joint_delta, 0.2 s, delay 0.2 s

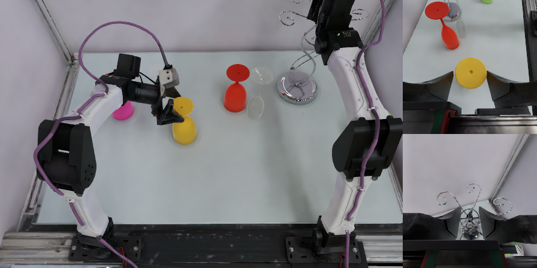R joints 4 113 115 -12 21 6, 587 -323 356, 94 -30 -16, -31 -95 -5, 45. L joints -11 105 79 -31 58 51, 386 100 160, 14 -89 -44, -99 -16 1, 84. Camera -178 5 941, 51 3 -86, 1 -100 -3

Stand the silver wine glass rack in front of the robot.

R500502500500500500499 L500500503497502501500
